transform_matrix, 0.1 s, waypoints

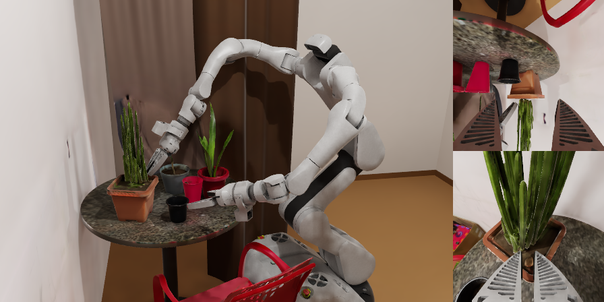R 745 -81 187, 63 9 -78, 13 -99 -1, 23. L 616 220 171, 55 -75 -36, 80 59 0, 111. Camera 1030 1619 895, -33 -88 -34, -94 35 0
right matrix: 0.769 0.131 0.625 0.745 0.096 -0.991 0.090 -0.081 0.632 -0.009 -0.775 0.187; gripper: 0.023
left matrix: -0.215 0.804 0.554 0.616 0.290 0.594 -0.750 0.220 -0.933 -0.001 -0.361 0.171; gripper: 0.111

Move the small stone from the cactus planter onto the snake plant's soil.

right matrix: 0.768 0.132 0.627 0.746 0.101 -0.991 0.084 -0.082 0.632 -0.002 -0.775 0.185; gripper: 0.000
left matrix: -0.213 0.804 0.555 0.616 0.290 0.594 -0.750 0.220 -0.933 0.001 -0.360 0.171; gripper: 0.112
